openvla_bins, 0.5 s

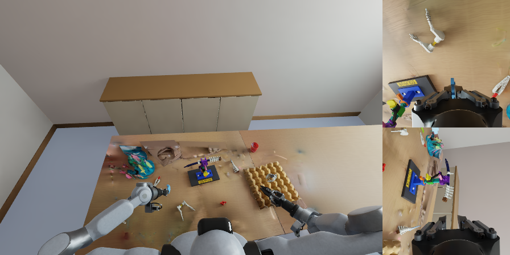R 396 339 1016, -65 -41 64, -14 -76 -63, 23. L -149 403 1150, 31 26 92, -95 11 29, 6. Camera 1290, -2 -66 -75

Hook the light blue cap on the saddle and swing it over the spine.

128 128 128 128 128 128 68 165 70 102 103 146 66 0
